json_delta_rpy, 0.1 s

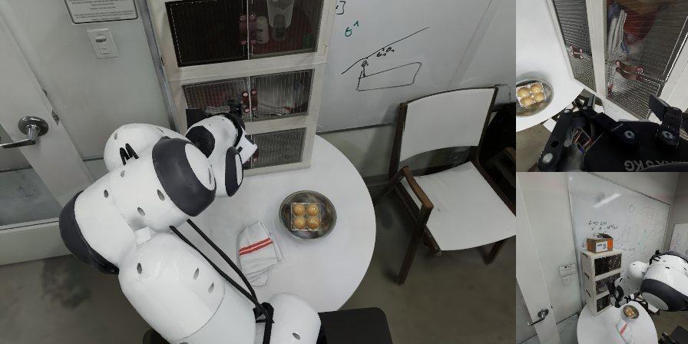R 667 -12 483, 69 -30 -66, 69 -1 72, 87. Camera -118 18 1389, 56 -5 -83, -9 -100 0

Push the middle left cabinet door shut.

{"arm": {"position": {"x": 0.1, "y": 0.4, "z": -0.3}}}
